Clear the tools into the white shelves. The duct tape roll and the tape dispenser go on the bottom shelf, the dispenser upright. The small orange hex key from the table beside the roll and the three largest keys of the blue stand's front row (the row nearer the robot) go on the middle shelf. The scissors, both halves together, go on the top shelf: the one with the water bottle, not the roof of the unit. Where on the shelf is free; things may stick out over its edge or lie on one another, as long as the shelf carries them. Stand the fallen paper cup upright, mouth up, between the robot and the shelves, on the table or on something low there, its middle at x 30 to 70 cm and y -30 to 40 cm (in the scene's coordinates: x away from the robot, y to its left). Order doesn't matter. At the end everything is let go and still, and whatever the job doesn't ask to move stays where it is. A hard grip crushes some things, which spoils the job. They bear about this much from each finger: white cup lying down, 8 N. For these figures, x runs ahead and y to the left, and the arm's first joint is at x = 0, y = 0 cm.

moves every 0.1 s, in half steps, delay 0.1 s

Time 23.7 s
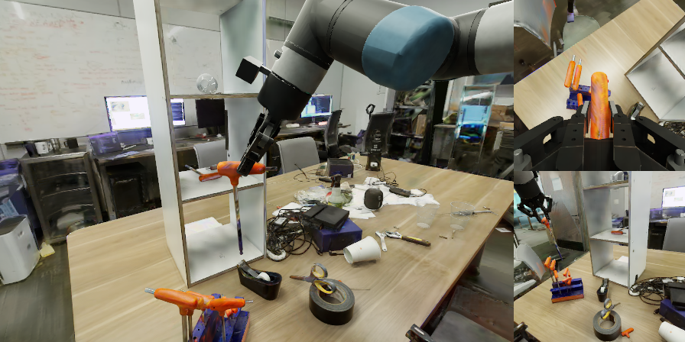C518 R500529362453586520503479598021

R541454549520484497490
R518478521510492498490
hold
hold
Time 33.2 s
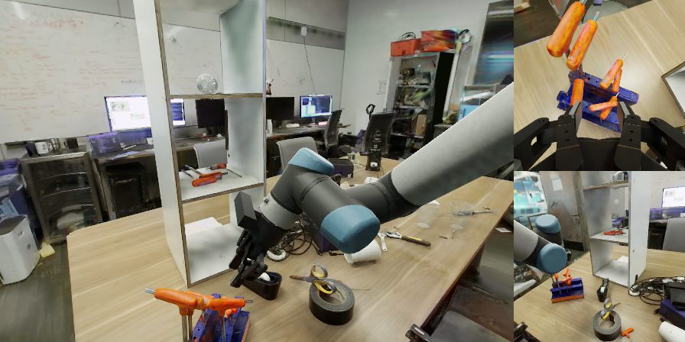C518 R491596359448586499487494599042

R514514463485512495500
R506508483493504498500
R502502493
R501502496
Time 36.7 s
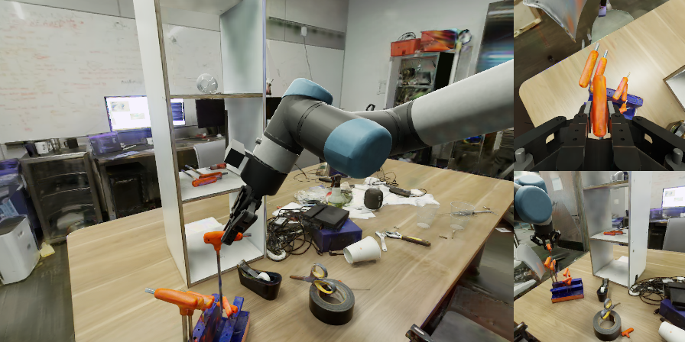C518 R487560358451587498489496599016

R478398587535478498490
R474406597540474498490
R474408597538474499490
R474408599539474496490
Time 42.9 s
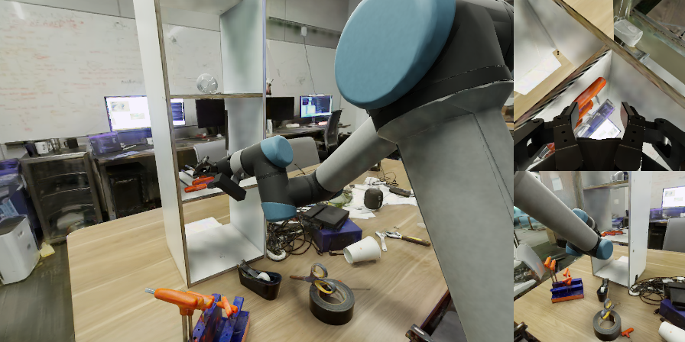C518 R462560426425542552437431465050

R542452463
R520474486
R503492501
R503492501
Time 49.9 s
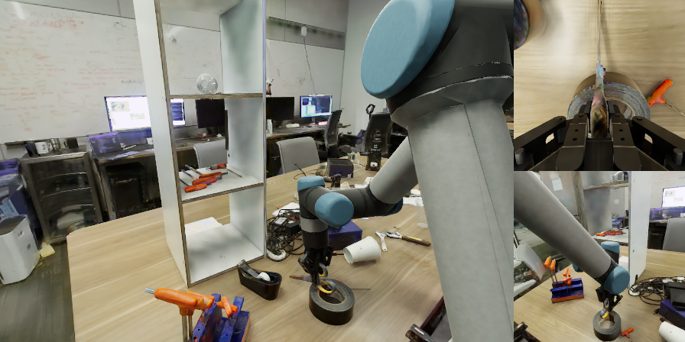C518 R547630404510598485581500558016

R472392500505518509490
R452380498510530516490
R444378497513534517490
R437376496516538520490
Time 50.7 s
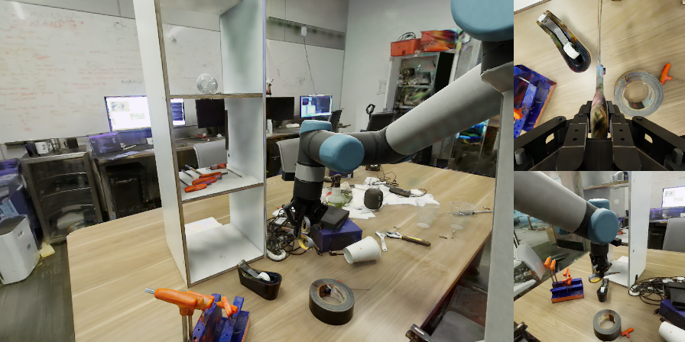C518 R530589403488599499597512522016

R437374496513540519490
R437374496514538520490
R437376496513538519490
R438374495514538520490
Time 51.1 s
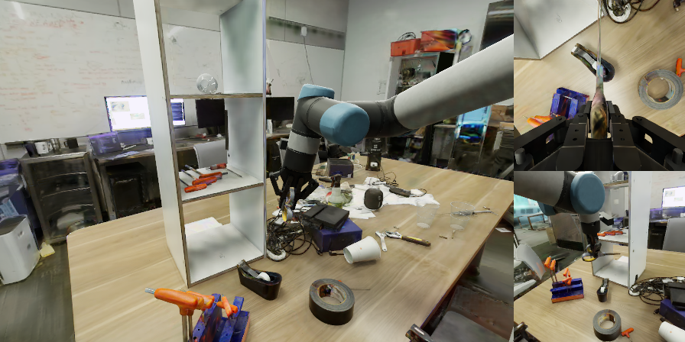C518 R519568402477597511597523499016

R436374494513538519490
R437374496514538520490
R436374494514538520490
R438374495516540520490
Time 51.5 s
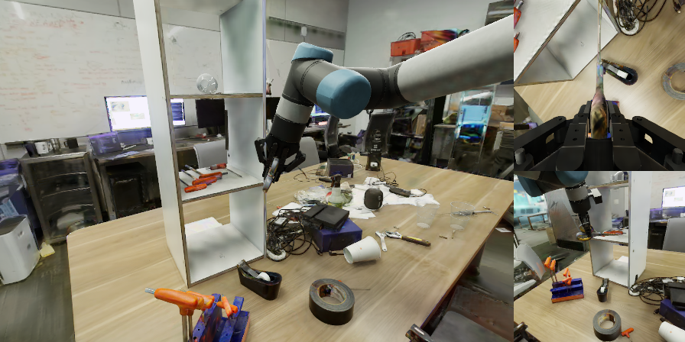C518 R508546402470592525591535478016

R438372493515540518490
R440372494513538519490
R440372494514538520490
R440372494514538520490
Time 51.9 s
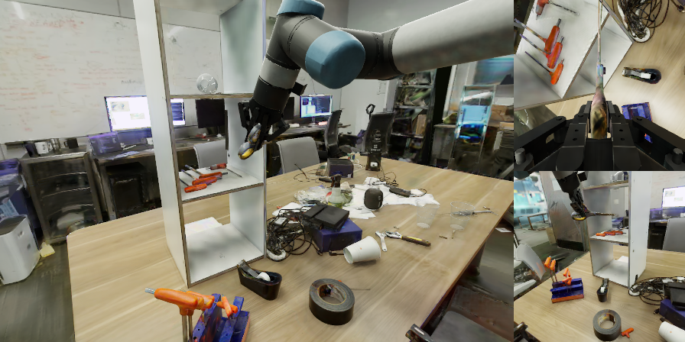C518 R497524401468586539579547460016

R438374493514540520490
R440376494513538519490
R440378494513538519490
R460422495509524512490
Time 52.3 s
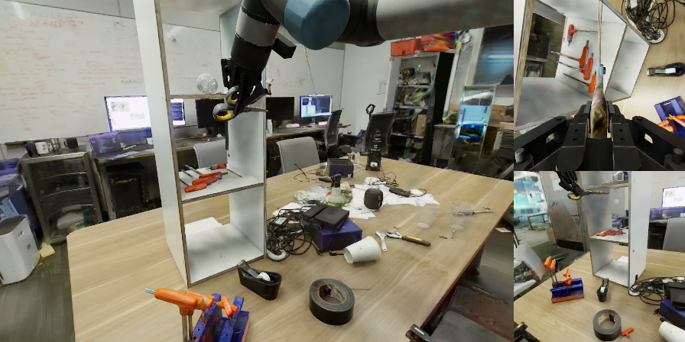C518 R487502400470578554561560448016

R480466497504510505490
hold
hold
hold
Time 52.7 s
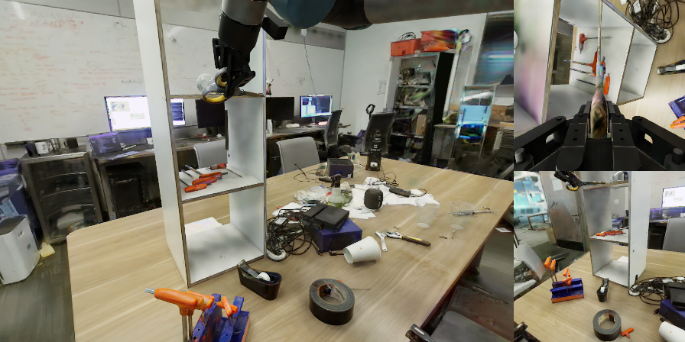C518 R485498400471577557557562446016

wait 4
R493494511501502502490
R476480541501508504490
R451464582505516507490
R430454617508524510490
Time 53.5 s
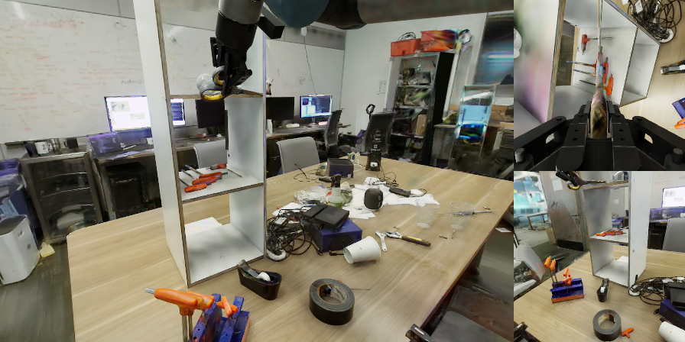C518 R481495406472576559553564444016

R416456637509528512490
R410464644509528514490
R412478639509528514490
R422490620509526514490
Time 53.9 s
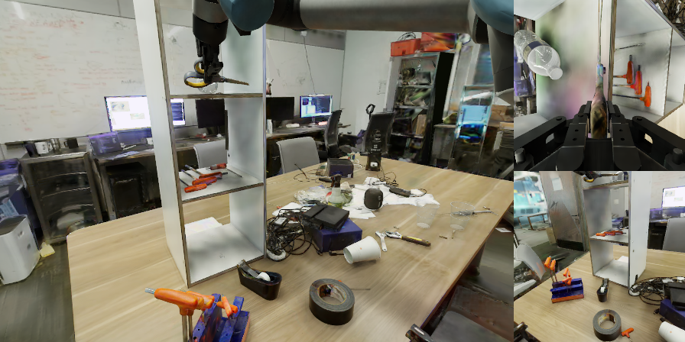C518 R465488431477570568538571440016

R440500592506522511490
R461504557503514508490
R484504525501506504490
R496502506
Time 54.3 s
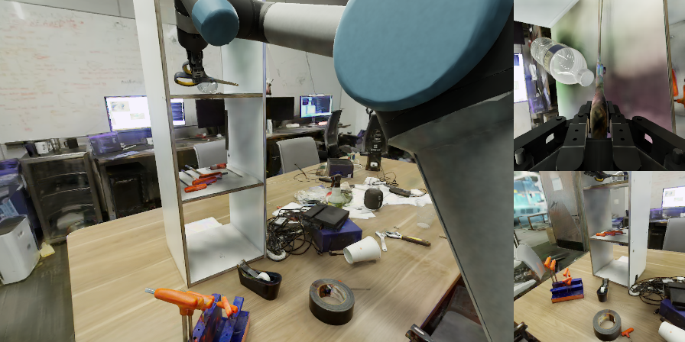C518 R457488444480566572528574439016

hold
hold
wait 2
R502510499
R501528497
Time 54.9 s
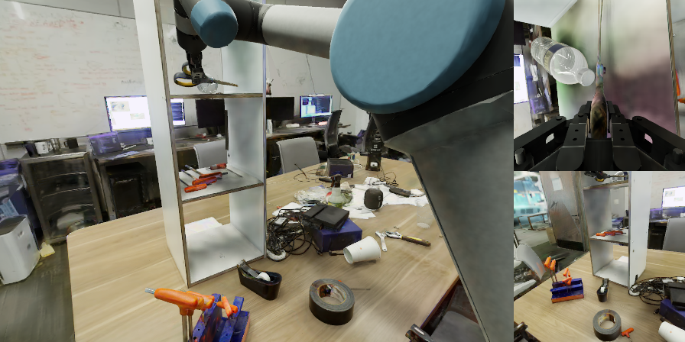C518 R457488444480566572528574439016

R501536497
R501520497
hold
hold
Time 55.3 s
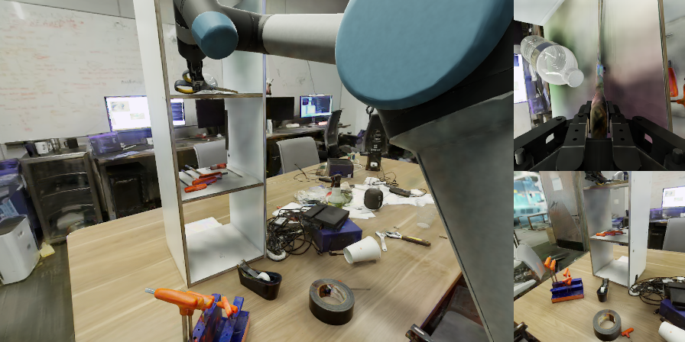C518 R457493444480566572528574439016

hold
hold
R502498499500500500516
R502498499500500500516
R502498499500500500516
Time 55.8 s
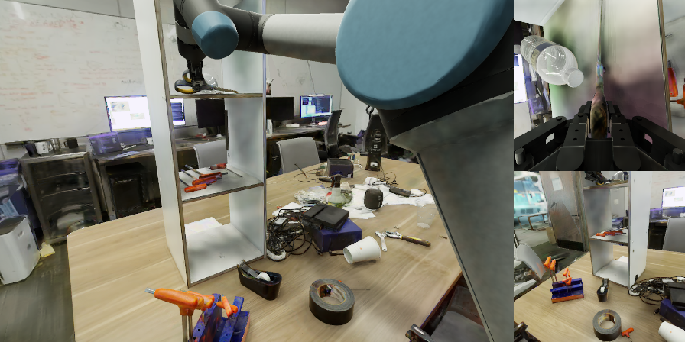C518 R457493444480566572528574439024

R502498499500500500509
hold
hold
R504498488
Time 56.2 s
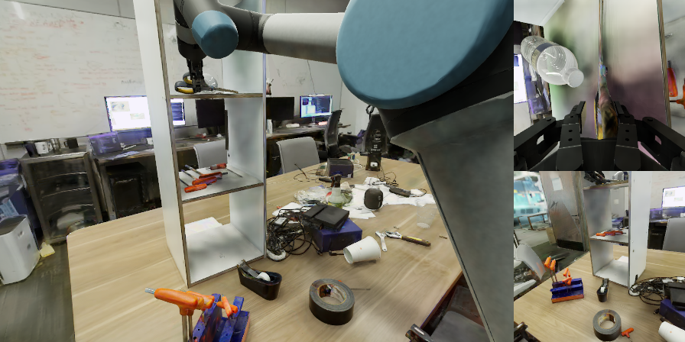C518 R457493444480566572528574439032

R506498476
R507496474
R507496474
R507494472
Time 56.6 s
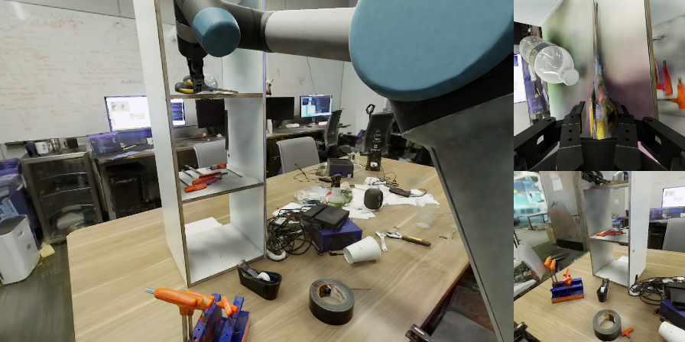C518 R458492440480567572528574439032

R505496473
R525472459
R545450443
R561432427
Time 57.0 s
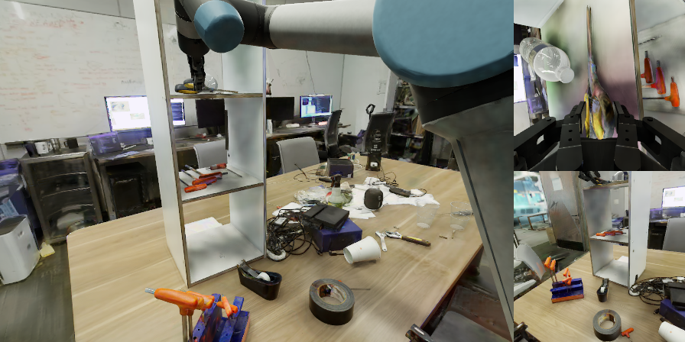C518 R462489433480567572528574439032

R561434427
R561436427
R561436427
R561436427500500500540
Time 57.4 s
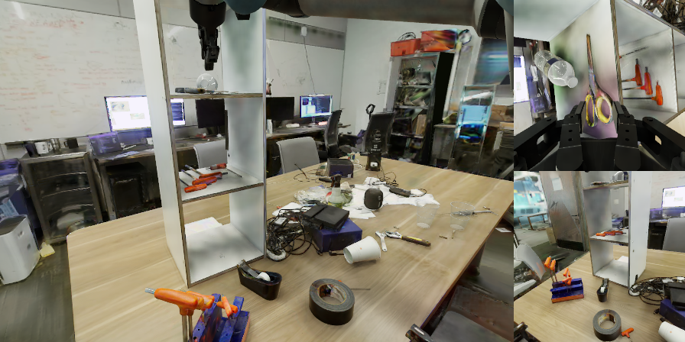C518 R474477419480566572528574439032

R560436425500500500540
R560436425500500500540
R561436427500500500532
R561436427500500500520
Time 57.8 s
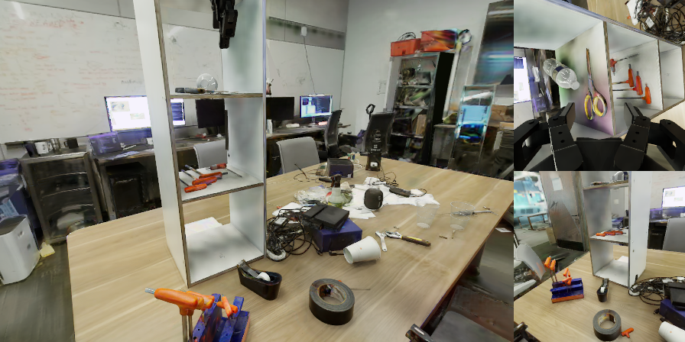C518 R485465406480566572528574439069

R559436427500500500509
R537460455
R517482481
hold
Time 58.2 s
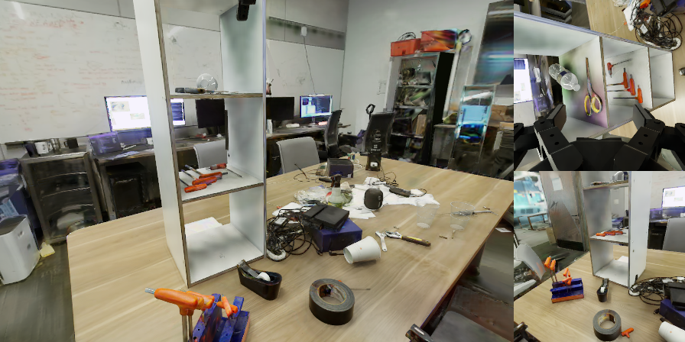C518 R492457397480566572528574439078

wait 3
R497504503
R493512509499496498500
R486528520500492494500
R480548533500488487500
R475566543498484484500
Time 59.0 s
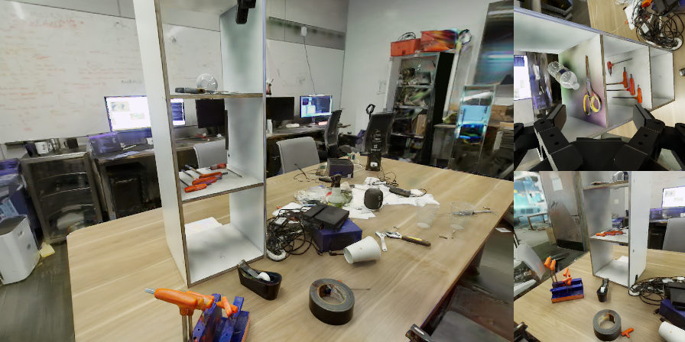C518 R491460399479567572533574441078

R472582553498482482500
R471598560499478479500
R470614564497474475500
R472626568499470473500
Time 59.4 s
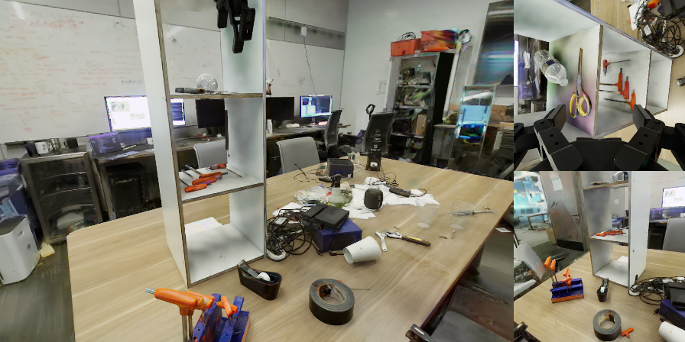C518 R486476408479570568549568446078

R473638572496466472500
R477650572498464471500
R481660571498462471500
R488670566500460470500
